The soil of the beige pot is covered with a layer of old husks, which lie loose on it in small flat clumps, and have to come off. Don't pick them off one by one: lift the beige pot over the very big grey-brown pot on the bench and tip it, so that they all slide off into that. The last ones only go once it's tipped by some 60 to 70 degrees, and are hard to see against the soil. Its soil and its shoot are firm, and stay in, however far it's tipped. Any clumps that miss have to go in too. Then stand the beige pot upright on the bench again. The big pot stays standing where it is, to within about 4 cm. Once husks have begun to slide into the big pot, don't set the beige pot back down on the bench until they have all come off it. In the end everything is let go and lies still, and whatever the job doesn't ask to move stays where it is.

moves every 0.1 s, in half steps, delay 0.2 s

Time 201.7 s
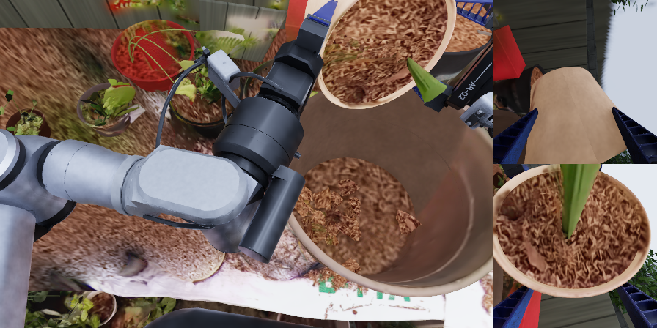C563 R561590348417497555515402516104e607599240 L528587345543497590508401493104e432596293

R475480481518488506500 L524494472517508502500
R475480481516490506500 L524494472515508501500
R475480481516490506500 L522494472513508501500
R473480482516488506500 L520494473513508501500
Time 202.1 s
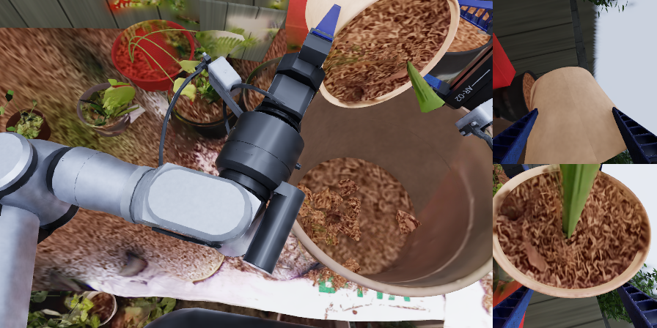C563 R561589347416488553516401504104e605603241 L528585343541487590510402481104e433598293

R474478479518488506500 L520492471515506503500
R475478481514490505500 L520494473511506502500
R477480481514490505500 L523496474509508502500
R475480481515490505500 L521496474511508502500
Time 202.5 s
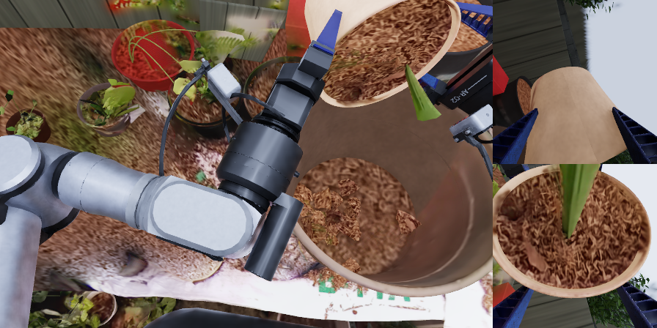C563 R561588346416482550518402495104e604607242 L527584342541479589512405472104e433599293

R475482483509490504500 L519498477506508501500
R477484483505490503500 L522498480502508500500
R478482485503490503500 L522498482500508500500
R476482485503490503500 L521498483500508500500
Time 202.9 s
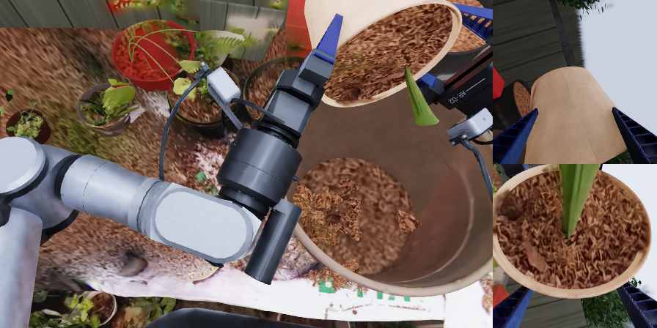C563 R560588346415479549519402490104e603608243 L527584341540475588513406467104e433600292

R476482485505492503500 L521496483500508500500
R476482485505492503500 L521496483500508500500
R476480485505490503500 L521496483502508500500
R476480485505490503500 L521496483502508500500
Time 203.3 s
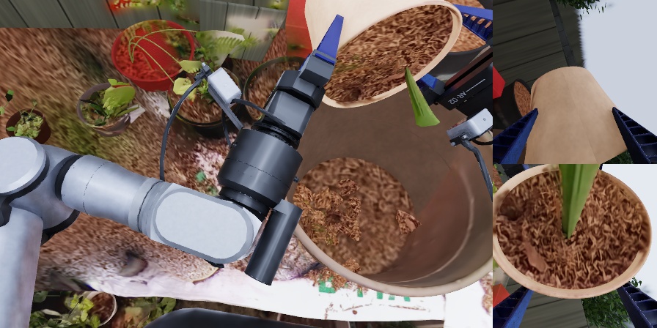C563 R560588346415479549519402490104e603608243 L527584341541475588513406467104e433600292

R476482485503490503500 L521498483500508498500
R476484485503492503500 L521498485500508498500
R476482485503492503500 L521498485500508500500
R477480483505490503500 L521496483500508500500
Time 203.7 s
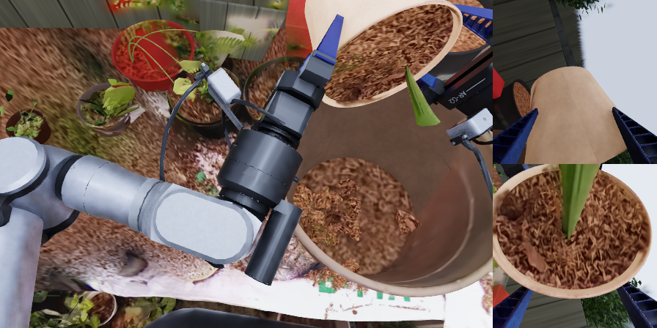C563 R560588346415478549519402490104e603608243 L527584340540474588513407467104e433600292

R477480483504490501500 L522496482500508500500
R478480485504492501500 L522496482500508500500
R478482485505492503500 L521498483500508500500
R476482485505490503500 L521498483500508500500
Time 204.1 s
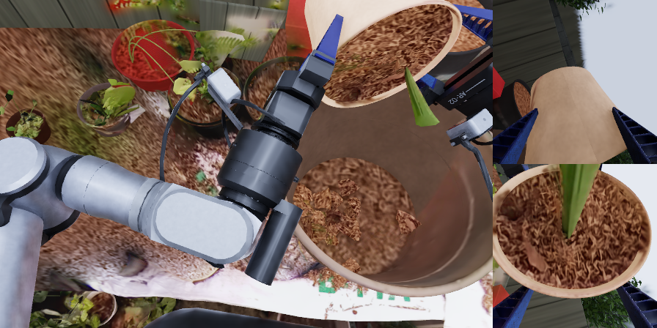C563 R560588346415478549519402490104e603608243 L527584340540474588513407467104e433600292

R476482485505490503500 L521496483500508500500
R476480485503492503500 L521496483500508500500
R476480485502492501500 L521496483502508500500
R477480483504490501500 L521496483502508500500
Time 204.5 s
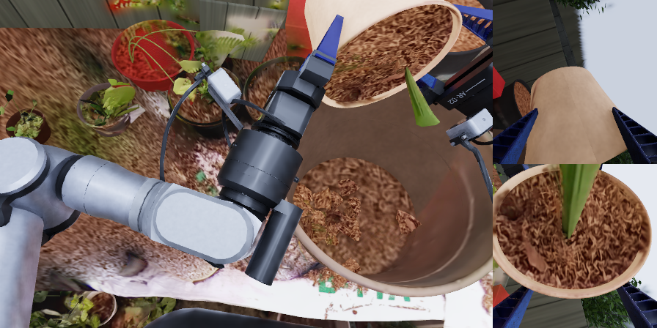C563 R560588346415478549519402490104e603608243 L527584340540475588513406467104e433601292

R477480483505490503500 L521496483500508498500
R478482485505490503500 L521498485500508500500
R478482485505492503500 L521498485500508500500
R478482485505492503500 L521498485500508500500
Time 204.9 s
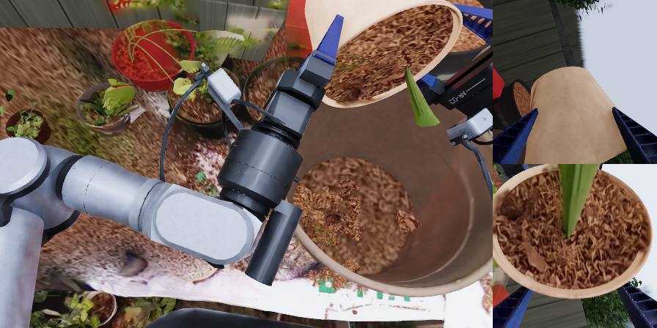C563 R560588346415479549519402490104e603608243 L527584340540474588513407467104e433601292

R478482485503492503500 L521498483500508500500
R478482485503490503500 L521498483500508500500
R478480485505490503500 L521496483500508500500
R478480485505492503500 L521496483500508498500
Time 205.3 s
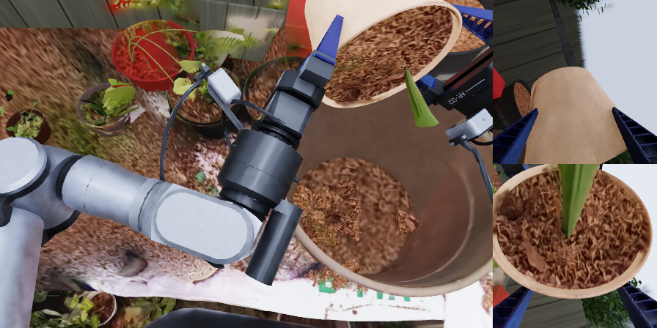C563 R560588346415478549519402490104e603609243 L527584340540475588513407467104e433601292

R478480485504492501500 L521498485500508498500
R478480485504492501500 L521498483500508498500
R478480485505492503500 L521496483500508500500
R478480485503490503500 L521496483500508500500
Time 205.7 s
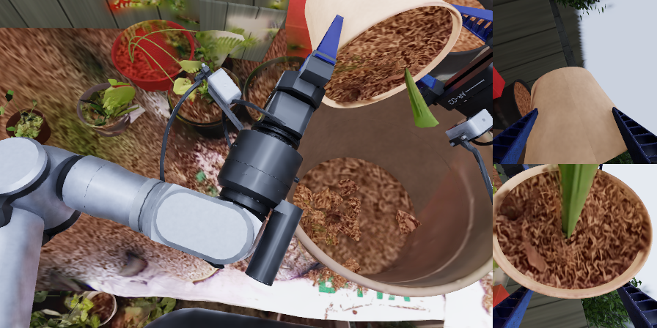C563 R560588346415478549519402490104e603609243 L527584340540475588513406467104e433601292

R478480485503490503500 L521496483502508500500
R478480485505492503500 L521496485502508500500
R478482485505492503500 L521498485500508500500
R478482485505492503500 L521498485500508500500
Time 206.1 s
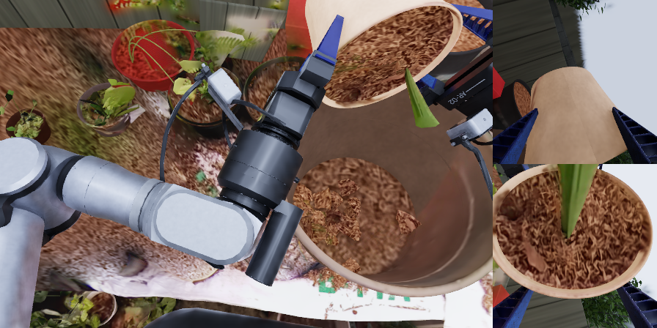C563 R560588346415478549519402490104e603608243 L527584340540474588513407467104e433601292

R478480487505492503500 L521498485500508500500
R478480487505492503500 L521498483500508500500
R473484490498490500500 L518500488495508497500
R468486493494490499500 L514502490491508496500
R462486497491488498500 L507504494486506495500
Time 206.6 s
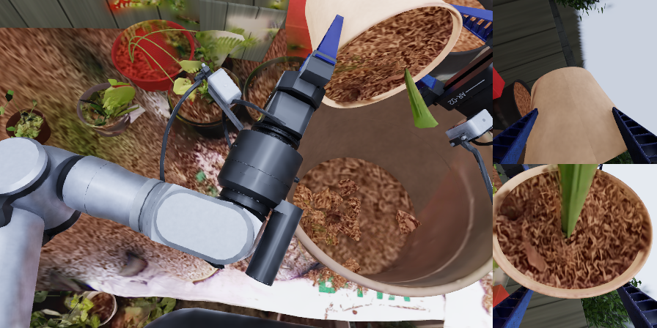C563 R560588346415479549519402491104e603608243 L527584341540475588513406468104e433601292

R457488500487486497500 L503506495482504494500
R455488501485486497500 L501506496482506492500
R454488499485488497500 L502506493482506492500
R452488497485488495500 L502504493482506492500
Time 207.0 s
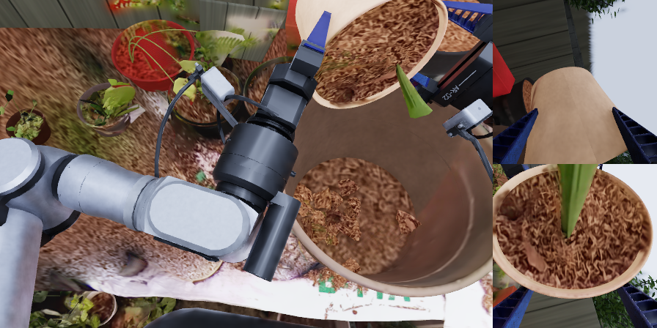C563 R557590349414487549516401502104e602605245 L524587343537484591511403479104e432601292

R450486496485488495500 L501502494482506492500
R447484494483488496500 L498502492482506492500
R447486492483488496500 L498502490479506491500
R444482491485488497500 L498498490481506490500
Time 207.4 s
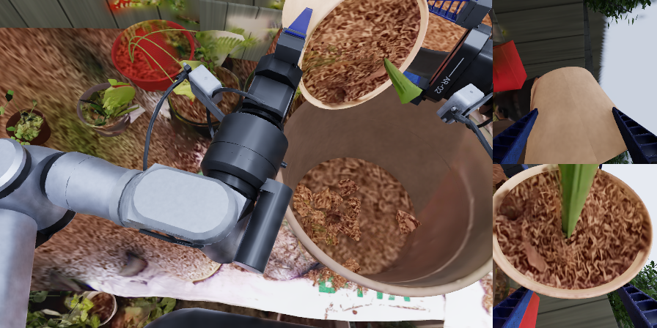C563 R553592351412498548512402518104e602600248 L519589345535496594506400493104e430601292

R444482489483488498500 L497498488481506490500
R443482487483488498500 L497498486481508490500
R443480485485488497500 L497496486483508490500
R442480483485488497500 L496494484483508490500
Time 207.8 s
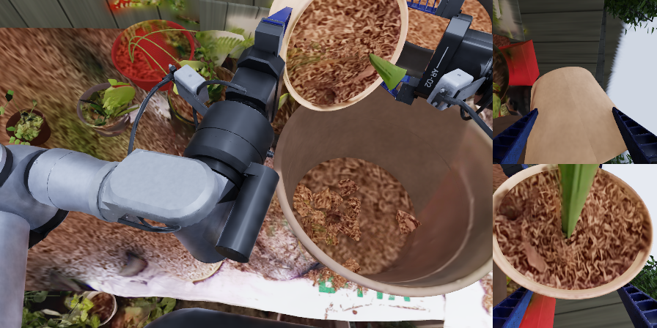C563 R547594352412510546507406533104e601595250 L514592346534509594502400509104e427600292

R442480483483490498500 L496494484483508490500
R441480479483490498500 L496494482485508489500
R440478480485490497500 L493492481485506489500
R439478478485490497500 L493492481485508489500
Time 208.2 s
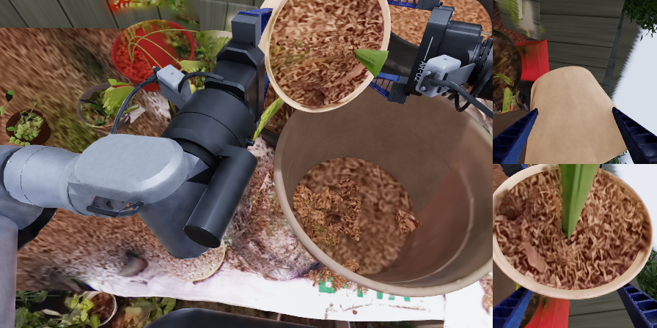C563 R542595352412520543502411546104e599590252 L509593346534521592497403523104e422599291

R441478479485490499500 L496492482486508491500
R443480477485492499500 L498492482487508491500
R441482477487492499500 L496492482487508491500
R441480475487492499500 L495492481487508491500
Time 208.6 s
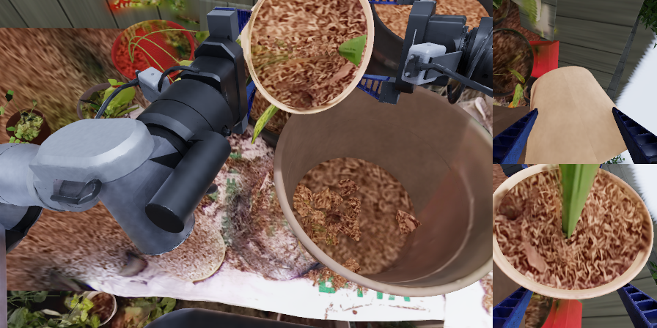C563 R536596351413530540498418557104e597585253 L503595344535531589492407535104e417598290

R443480475487492499500 L497492480487508491500
R442480473487492499500 L497492480489508490500
R440482473488492501500 L495492481489510490500
R440482473488492501500 L493492481489510490500
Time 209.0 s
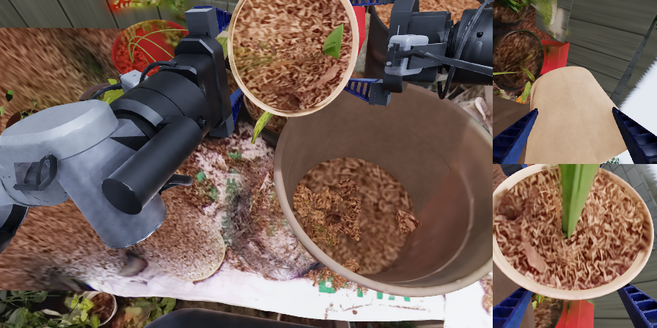C563 R531596349415538537495425566104e596581254 L498596343536539585489412545104e413598288

R443482475488492501500 L495492481489508490500
R443482475488494501500 L497492480490508492500
R443486475488494501500 L495494481490508492500
R441484475490494500500 L494494483489508490500
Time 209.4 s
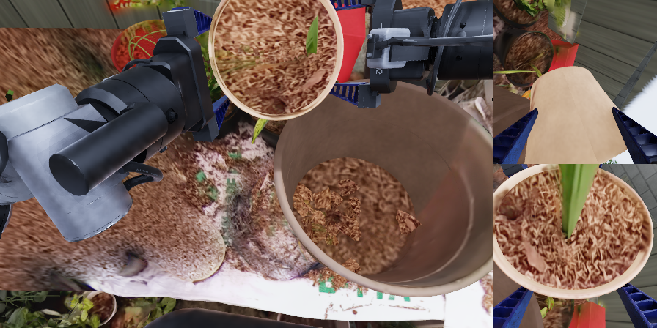C563 R526597346416544533493432573104e594578255 L492597340539546580486417554104e407598286

R443484475490494500500 L496494482491508490500e474496486
R444484474490494502500 L496494484491508490500e474496486
R444486474490496502500 L496494484492510492500
R443486477490496500500 L494494485492510492500
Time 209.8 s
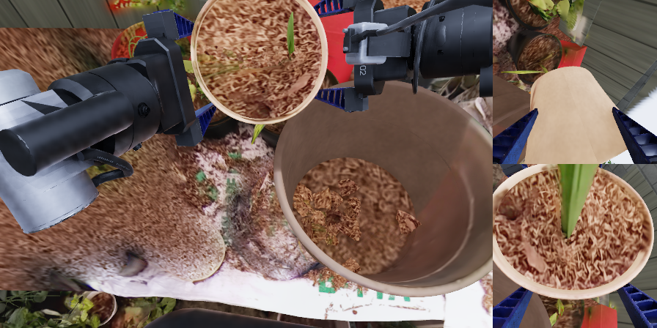C563 R520598344418549530492439579104e592575256 L487599338541552575485423562104e402598283

R445486476490494502500 L496494484492508492500
R447490476492494502500e484498512 L496496484492508492500
R445490476492496502500 L496498484494508491500
R443490477490496502500 L495498487494508491500
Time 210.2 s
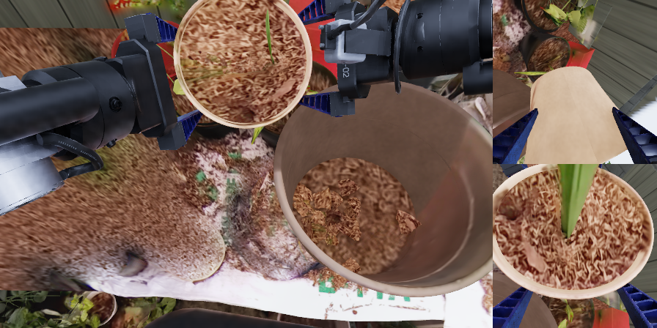C563 R515599342420553527492446584104e590573258 L482600336544557570484428568104e397598280

R445488478490496502500 L495496487494508491500
R447490478493496504500 L497498488494508491500
R448492480493496504500 L497498488494508491500
R446494480493496504500 L495500489494506491500
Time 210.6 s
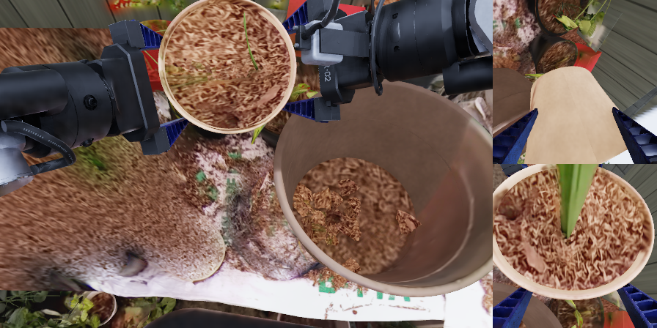C563 R510602339422557524492452588104e587572259 L477603335546561565484434573104e392599276

R448492480493496504500 L495498489494506491500
R448494482493496504500 L496500491494508491500
R448494482495498503500 L496500493496508491500
R448496482495498503500 L496502491496506491500
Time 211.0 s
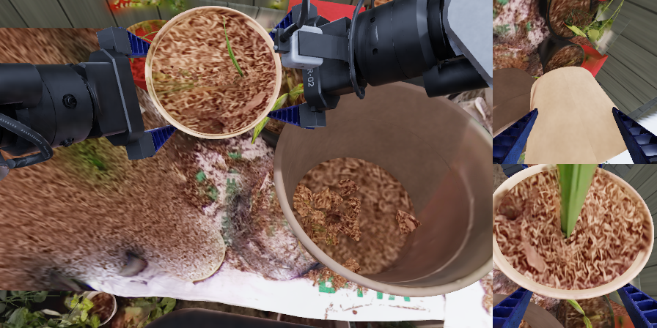C563 R505604338423560522493458591104e585572261 L472606334548564560484439578104e389601273

R448494482495496503500 L496500491496506491500
R449494484495496503500 L496500493496506491500
R451496483495498503500 L496500493496506491500
R451498483495498503500 L496500493496506491500
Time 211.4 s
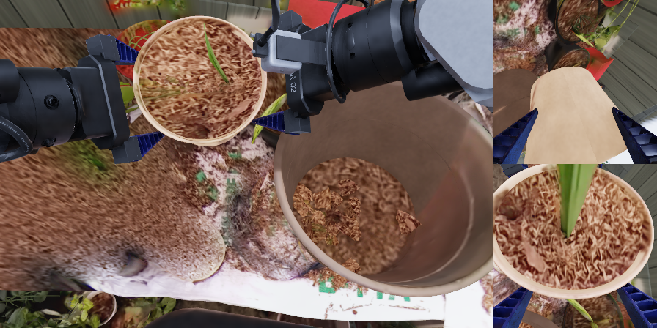C563 R501607336424562520494463593104e583571262 L467609333550566556484443581104e386603269

R451496485495496505500 L496500493496506493500e498518492
R451498485495496505500 L497500495496506493500e498518492
R451500483495498503500 L496502493496506491500
R451500483495498503500 L496504493498506492500
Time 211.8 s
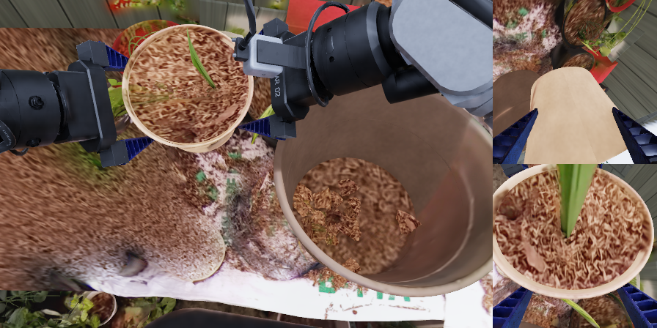C563 R497610335425563518495467594104e581571264 L463612332551568553485447583104e385605267

R451500485495498505500 L497504495498504492500
R453500485495498505500 L496504493496506493500
R451500483495498505500 L496504493496506493500
R451500485 L497504495498506492500
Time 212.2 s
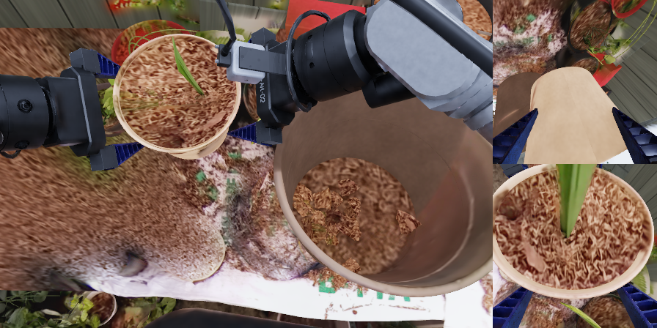C563 R492614334426565516496472596104e578571265 L458616332553570549486451586104e383609264

R453500485497498505500 L497504495498504492500
R453502485497498505500 L496504493496504493500
R453502485497498505500 L496504493498506492500
R453502485497498505500 L497504495498506492500
